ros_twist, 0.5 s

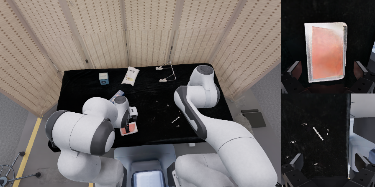R 330 -245 316, -2 0 -100, -100 -2 2, 85. L 314 140 61, -12 -2 -99, -97 -20 12, 85. Camera -84 25 1148, 53 1 -85, -2 -100 -2

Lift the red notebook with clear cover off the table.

right_twist: {linear: {x: 0.000, y: 0.000, z: 0.000}, angular: {x: 0.00, y: 0.00, z: 0.00}}
right_gripper: {position: 0.085}
left_twist: {linear: {x: 0.004, y: -0.005, z: -0.034}, angular: {x: 0.00, y: 0.00, z: 0.00}}
left_gripper: {position: 0.085}
